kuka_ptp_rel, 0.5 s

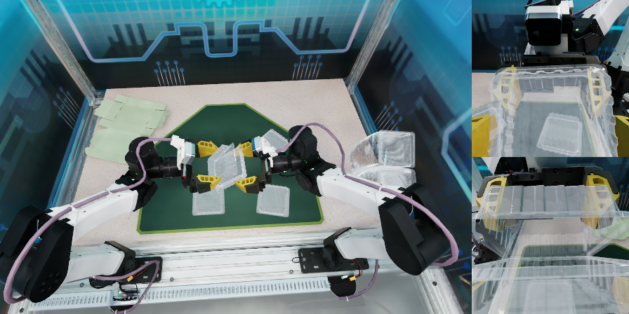R joints 26 74 33 25 -63 -15, 217 -31 208, -1 99 -13, 100 1 0, 87. L joints -28 74 30 43 61 1, 214 27 237, 2 -100 -2, -100 -3 0, 83. Camera -136 -6 824, 53 -3 -85, -6 -100 0

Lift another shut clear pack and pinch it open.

R: PTP_REL {A1 -7.58, A2 -7.30, A3 -4.41, A4 -3.48, A5 -3.30, A6 -1.72}
R: GRIP(93.0)
L: PTP_REL {A1 0.09, A2 0.19, A3 0.04, A4 0.25, A5 0.56, A6 -0.62}
L: GRIP(67.6)
